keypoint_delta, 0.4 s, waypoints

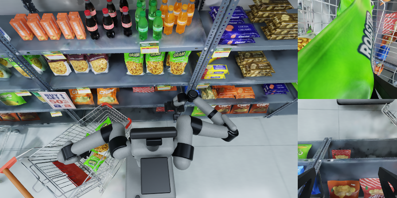R 184 1059 500, -3 100 -1, -100 -3 -4, 89. L -445 1303 304, 45 57 69, 23 -82 53, 52. Camera 1043, 1 87 49, 100 -1 0

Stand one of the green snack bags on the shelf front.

L491443505512523478508499489
